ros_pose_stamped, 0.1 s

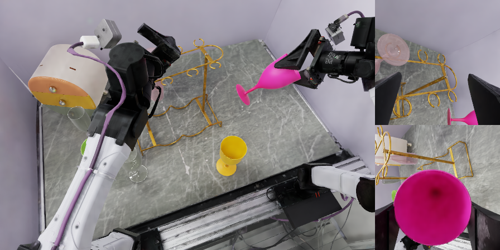R 272 -271 346, 79 35 -50, -17 -67 -73, 82. L 369 74 433, 95 -31 -8, -17 -69 70, 90. Camera -85 147 833, 49 -16 -86, -32 -95 0
right_pose: {position: {x: 0.2723, y: -0.2710, z: 0.3459}, orientation: {x: -0.831, y: 0.248, z: -0.378, w: 0.325}}
right_gripper: {position: 0.0822}
left_pose: {position: {x: 0.3689, y: 0.0739, z: 0.4333}, orientation: {x: 0.715, y: 0.169, z: 0.577, w: 0.356}}
left_gripper: {position: 0.0905}

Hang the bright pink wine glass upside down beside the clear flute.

right_pose: {position: {x: 0.2570, y: -0.2363, z: 0.3640}, orientation: {x: -0.796, y: 0.267, z: -0.347, w: 0.417}}
right_gripper: {position: 0.0411}
left_pose: {position: {x: 0.3579, y: 0.0661, z: 0.4367}, orientation: {x: 0.693, y: 0.229, z: 0.544, w: 0.414}}
left_gripper: {position: 0.0915}
